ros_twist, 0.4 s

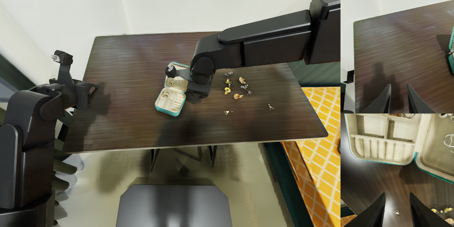R 537 -63 69, 4 -2 -100, 97 -24 4, 36. L 518 266 126, 79 -21 -57, -26 -97 0, 24. Base. Camera 218 26 486, 50 0 -86, 1 -100 0

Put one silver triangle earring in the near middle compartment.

right_twist: {linear: {x: -0.020, y: -0.110, z: 0.006}, angular: {x: 0.02, y: -0.01, z: 0.20}}
right_gripper: {position: 0.037}
left_twist: {linear: {x: 0.000, y: 0.000, z: 0.000}, angular: {x: 0.00, y: 0.00, z: 0.00}}
left_gripper: {position: 0.024}
cmd_vel: {linear: {x: 0.000, y: 0.000}, angular: {z: 0.000}}
